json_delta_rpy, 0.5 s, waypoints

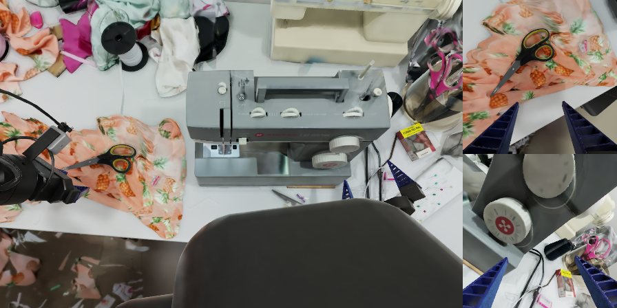R 236 -293 164, 94 -1 -33, 22 -75 63, 98. L 315 345 128, 18 -25 -95, -64 -77 8, 66. Camera 136 15 850, 26 -3 -97, -13 -99 0

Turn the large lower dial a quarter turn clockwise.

{"right": {"position": {"x": -5.4, "y": 48.2, "z": -13.4}, "rotation": {"roll": -2.8, "pitch": -9.4, "yaw": -2.7}, "grip": 0.94}, "left": {"position": {"x": 1.3, "y": 67.4, "z": 33.9}, "rotation": {"roll": 0.5, "pitch": 1.4, "yaw": 0.4}, "grip": 1.00}}
